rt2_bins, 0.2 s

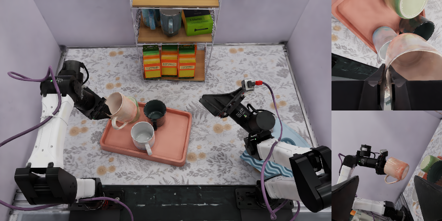R 270 -89 270, 61 73 29, 44 0 -90, 90. L 242 243 221, 29 -21 -93, 70 -62 35, 5. Camera -185 26 975, 50 2 -86, 0 -100 -3

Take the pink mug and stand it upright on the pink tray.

0 127 128 129 128 127 129 0 128 134 127 150 129 127 255
